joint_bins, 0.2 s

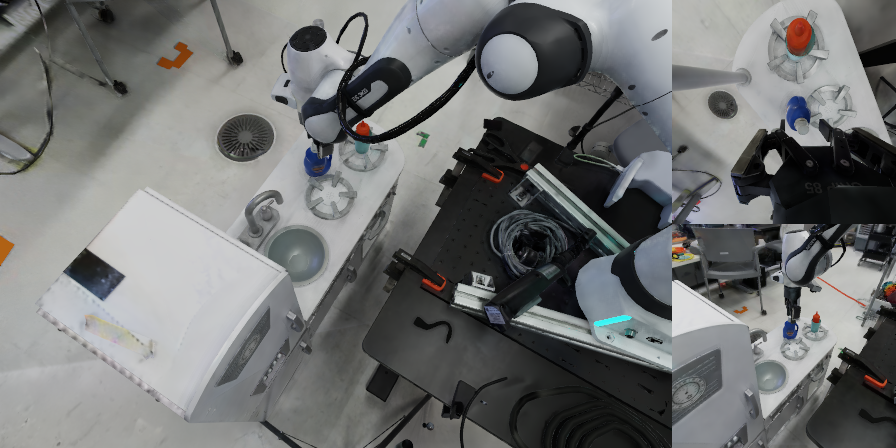R joints -14 71 11 -76 -20 145 -53, 686 -56 120, -1 0 -100, -86 51 1, 62. Camera 296 435 1062, 22 -33 -92, -83 -56 0

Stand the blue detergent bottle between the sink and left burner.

128 128 128 127 128 128 128 63
